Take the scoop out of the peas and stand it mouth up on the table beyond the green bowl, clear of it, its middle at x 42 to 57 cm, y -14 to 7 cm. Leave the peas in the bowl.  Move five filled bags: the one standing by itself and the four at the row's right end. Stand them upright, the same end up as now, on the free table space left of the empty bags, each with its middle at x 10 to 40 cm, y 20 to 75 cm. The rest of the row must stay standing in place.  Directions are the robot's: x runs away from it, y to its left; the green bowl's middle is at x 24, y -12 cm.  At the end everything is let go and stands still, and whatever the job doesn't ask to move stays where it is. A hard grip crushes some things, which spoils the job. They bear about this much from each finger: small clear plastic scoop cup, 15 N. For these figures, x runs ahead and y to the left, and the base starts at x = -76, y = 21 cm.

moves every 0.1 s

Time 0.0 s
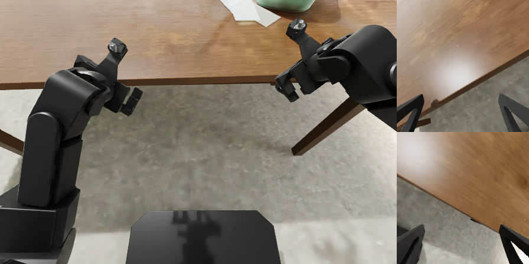C560 R562581341499581559580465549099e627557270 L449585340501563578584542465099e415598245

R500493500e500493500 L500493500e500493500
R501487499e500486499 L501486499e500486500
R500481499e500479499 L501479500e500479500
R500475499e500474500 L501474500e500474500
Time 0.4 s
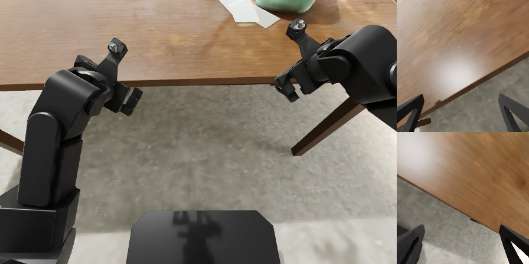C561 R560581338499581559579465550099e626556267 L447585334500563578585542467099e414598239

R501471499e500470499 L500469499e500469500
R500467499e500466499 L500465499e500466500
R499463500e500463500 L501462500e500462499
R500462500e500460498 L501457502e500458499
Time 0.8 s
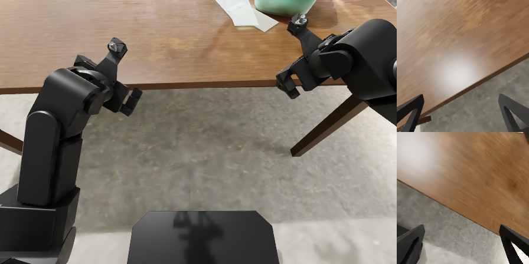C560 R562576335499581559580465549099e627552265 L449582332500565576585541466099e416595238

R500463498e500460495 L501455502e500455497
R502463497e499459493 L501456500e501452493
R501463497e498458492 L502457499e503450490
R501463498e498457491 L502456500e504447488
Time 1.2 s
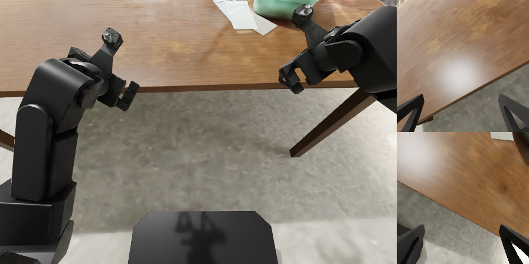C560 R564575336500581559581465548099e629552266 L450580333500564576585541465099e415596243

R501463498e497457490 L503456500e506444486
R501463497e496457488 L503457500e507442483
R501470497e495463486 L503464500e508447479
R500477497e495470485 L502471500e509451476
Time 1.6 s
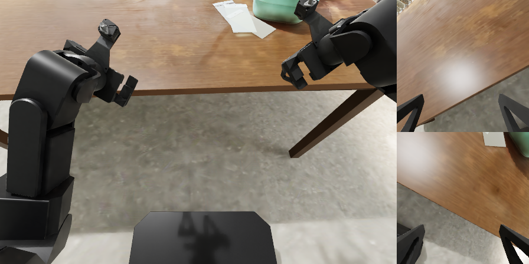C560 R563571339499580560580465549099e629548271 L449576336500564577585541466099e414594247

R501475497e494467485 L501469499e509447475
R501477498e494469485 L501472499e509450476
R501472498e494465485 L501469499e510446475
R501475498e494468486 L501472499e509449475
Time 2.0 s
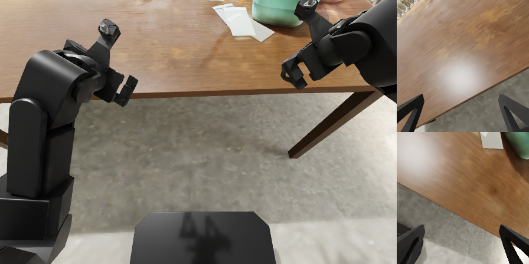C560 R565570339499580559580465548099e631547271 L451575337500564577585541466099e415593248

R500472498e494465485 L502468499e510446475
R501475497e494468485 L501471499e510448475
R500478498e494471485 L502473499e509451475
R501474498e494467485 L502469499e509447475
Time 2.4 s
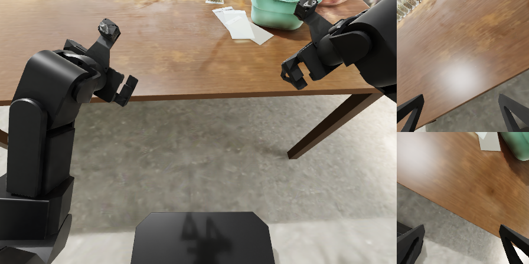C560 R559575337499581559580465549099e626552269 L446580334500564577585541467099e411598245

R501477497e494469485 L501472499e509450476
R501472498e494466485 L501469499e509446475
R501475498e494468486 L501472499e509449475
R500472498e494465485 L501468499e510446475
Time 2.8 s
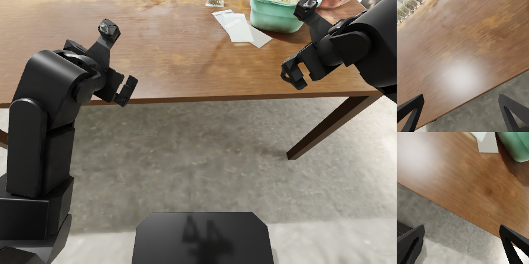C560 R562572337499581559579465550099e629549270 L449577333499564577585541467099e414595243

R501475498e494468485 L501471499e510449475
R500478498e494471485 L502473499e510452475
R501474498e494467485 L501469499e510448475
R501477498e494469485 L501472499e510450476
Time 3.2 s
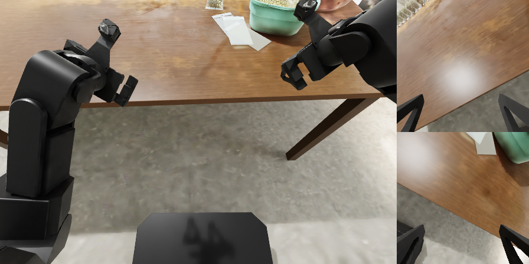C560 R566573340499581559580465549099e633550272 L453578337500564577585541466099e418596247

R501472498e494465485 L501468499e510447475
R501475498e494468486 L501472499e510450476
R501472498e494465485 L502467499e510446475
R501475498e494468485 L501471499e510449475
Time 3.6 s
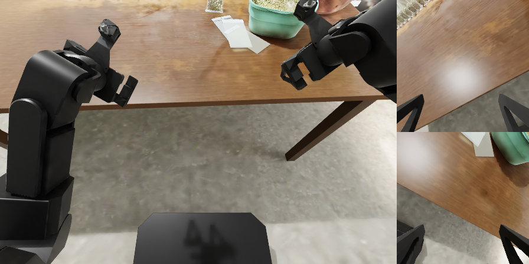C560 R560569340499580559580465549099e627546272 L447574337500564577585541466099e412592248

R501478498e494471485 L502473500e510452475
R501474498e494467485 L501469499e510448475
R501477497e494469486 L501472499e510450476
R501472498e494465486 L501469499e510447475
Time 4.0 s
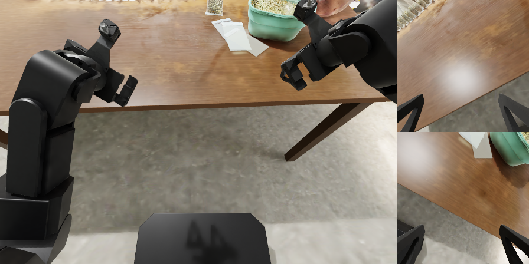C560 R562570339499581559580465549099e628547271 L449575336500564577585541466099e413593246

R501474498e494468486 L501472499e510450475
R501471498e494465485 L501467499e510446475
R501474498e494468485 L501471499e510449475
R501477498e494471485 L502473500e510452475
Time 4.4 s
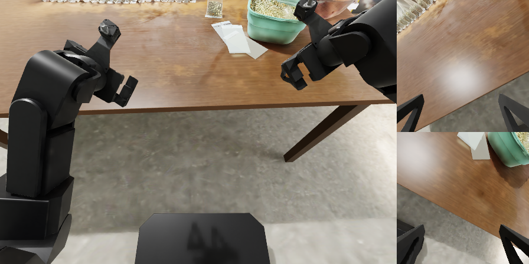C560 R561571339499581559580465549099e628548271 L448576335500564577585541466099e413594246

R501475498e494468485 L501470499e510449475
R501477498e494470486 L501473499e510451476
R501479498e494473486 L501476499e510454476
R501482498e494476486 L501479499e510457476
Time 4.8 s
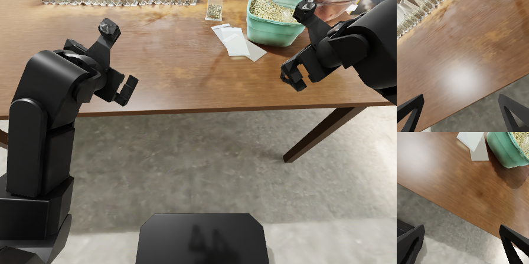C560 R565573336500581559580465549099e631550267 L452577334501563578584542466099e416595244

R501484498e494477487 L500483498e509460476
R501482499e495477488 L500485497e509462477
R500482500e495478490 L500486498e508464480
R500483500e495479491 L501485499e508467483
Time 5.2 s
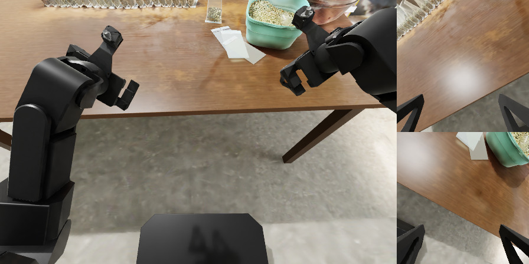C561 R561577336500581559580464549099e626553267 L447581334500563578584542466099e411597243

R498484500e495481492 L501485500e508469485
R499484500e496481493 L501484500e507471487
R499484500e496481494 L499485500e505472488
R500484500e497481495 L499483500e504474491
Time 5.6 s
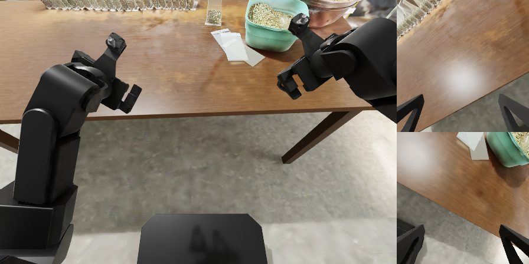C560 R562574335499581559579465550099e627550266 L449578332500563577584542466099e414592239

R500484500e498482496 L499483500e503476493
R500483500e498482497 L500483500e503478495
R500483500e499483498 L499483500e502481497
R500484500e500484499 L500484500e501483498
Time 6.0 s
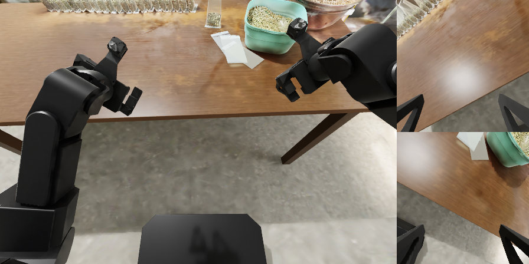C560 R563580339499581559579465550099e629555269 L450584335499564577585542467099e417597240

R500487500e500487499 L500487500e501486498
R500490500e500490499 L500490500e501489498
R500493500 L500493500e501492498
R499497500 L501494502
